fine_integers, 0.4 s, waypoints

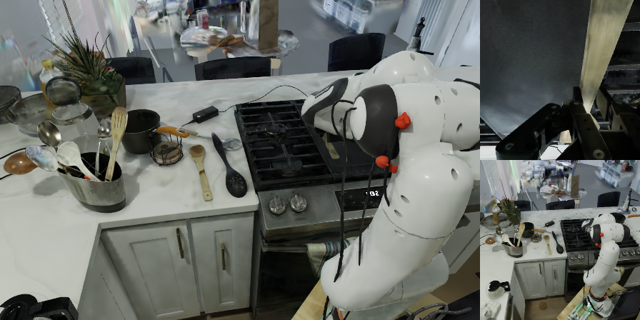R 385 -485 87, 37 -35 -86, 69 73 0, 20. Camera 6 438 756, 50 -58 -65, -75 -66 0
38520,-48505,8744,9693,24460,-2664,1950

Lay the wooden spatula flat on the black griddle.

36261,-55378,8468,9223,24698,-2496,0
